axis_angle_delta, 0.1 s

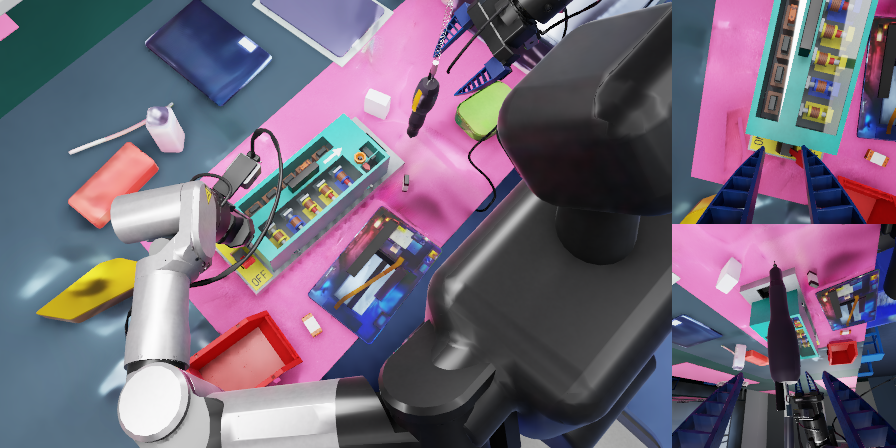R 324 -260 275, 26 59 -76, -91 41 1, 79. L 426 164 170, 7 -34 -94, -98 -20 1, 36. Camera 62 298 1150, 23 -24 -94, -73 -69 0

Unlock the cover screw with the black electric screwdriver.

right position: -0.1 0.1 -0.2; rotation: -0.60 0.19 0.78 0.2; gripper: 8.0
left position: 0.0 0.0 0.0; gripper: 3.6
